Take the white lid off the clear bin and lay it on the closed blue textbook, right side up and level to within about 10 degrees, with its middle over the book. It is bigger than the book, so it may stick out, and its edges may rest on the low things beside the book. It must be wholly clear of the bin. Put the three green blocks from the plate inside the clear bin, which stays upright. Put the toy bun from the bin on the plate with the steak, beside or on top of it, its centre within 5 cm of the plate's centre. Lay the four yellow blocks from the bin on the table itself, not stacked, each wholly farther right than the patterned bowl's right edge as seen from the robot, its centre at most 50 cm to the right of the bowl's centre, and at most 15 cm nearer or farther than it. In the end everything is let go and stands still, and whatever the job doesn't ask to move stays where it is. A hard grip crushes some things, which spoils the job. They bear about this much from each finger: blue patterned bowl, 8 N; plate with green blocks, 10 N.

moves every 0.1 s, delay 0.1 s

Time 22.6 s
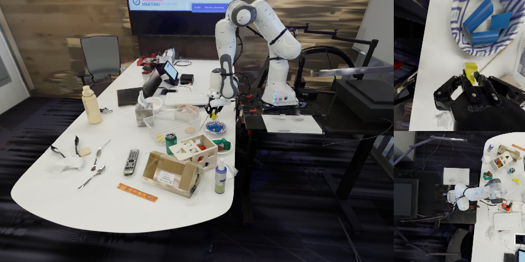C533 R525698601497599512405501470030e552532580

R502516502
R503510503
R503506503
R501503502
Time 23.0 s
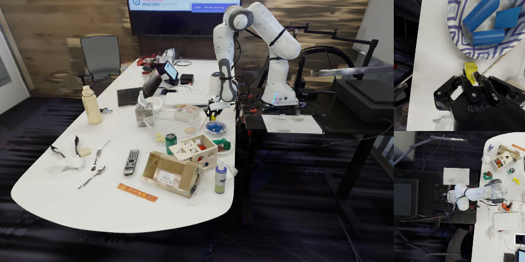C533 R525703600497599513405501470030e549537581

R501501502
R501501502
R501501502
R501501501500501500518
R501501501500500500518
